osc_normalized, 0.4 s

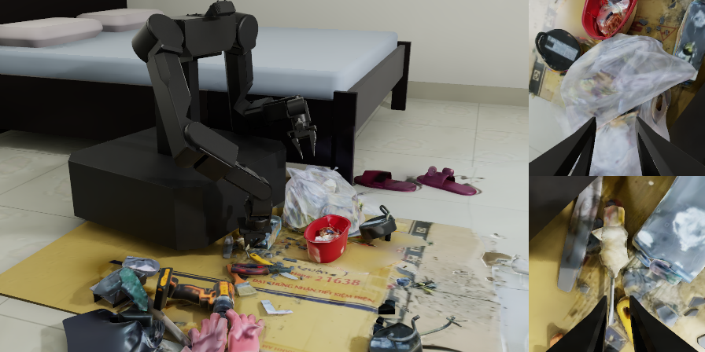R 296 -143 44, -35 20 -91, 64 76 -8, 22. L 306 198 254, 41 -22 -88, -82 -51 -26, 39. Camera 1288 -1537 898, -52 78 -34, 83 56 0

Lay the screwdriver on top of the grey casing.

[-0.025, 0.012, -0.057, 0.000, 0.000, 0.000, 0.56, 0.000, 0.000, 0.000, 0.000, 0.000, 0.000, 0.20]
